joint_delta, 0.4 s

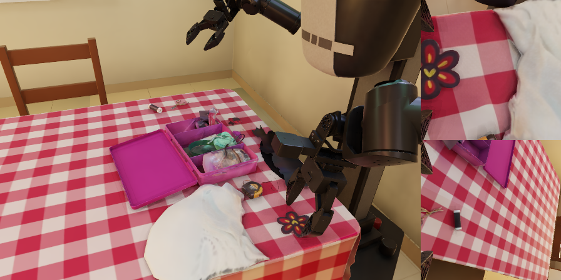R joints 32 -7 -61 -139 -2 43 77, 264 -452 202, 76 28 -58, 35 -94 0, 92. L joints 8 52 -9 -123 91 69 47, 304 257 5, 29 -10 -95, -30 -95 1, 92. Camera 675 650 546, -33 -78 -53, -92 40 0

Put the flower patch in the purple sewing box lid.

L502509488503484486485500
